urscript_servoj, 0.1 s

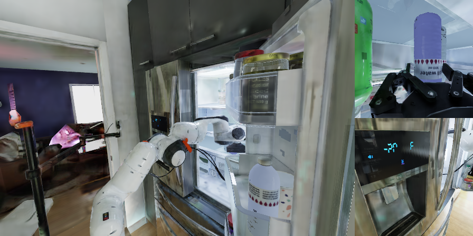R joints -12 38 12 -66 65 145 -85, 908 30 318, 76 54 -37, -59 81 -1, 75. Camera -75 -583 661, 59 79 -15, 80 -60 -4
servoj([-0.2036, 0.6661, 0.2109, -1.1525, 1.1336, 2.5281, -1.4871])
rq_move(37)

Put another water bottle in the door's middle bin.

servoj([-0.1659, 0.7275, 0.1776, -1.0539, 1.0558, 2.4891, -1.3880])
rq_move(36)
